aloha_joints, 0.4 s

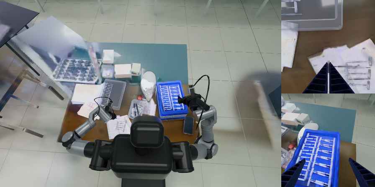R joints -19 -46 -29 -131 -59 91 -82, 442 -318 318, 79 22 -57, 26 -96 0, 103. L joints -19 62 -25 -122 48 81 52, 345 276 59, 31 -4 -95, -15 -99 -1, 5. Camera -108 -11 1381, 46 2 -89, 2 -100 -1
[-0.327, 1.073, -0.431, -2.123, 0.830, 1.406, 0.909, 0.05, -0.330, -0.800, -0.502, -2.294, -1.037, 1.596, -1.437, 1.00]

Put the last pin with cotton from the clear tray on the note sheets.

[-0.025, 1.045, -0.528, -2.454, 0.509, 1.422, 0.714, 0.00, -0.330, -0.800, -0.502, -2.294, -1.037, 1.596, -1.437, 1.00]
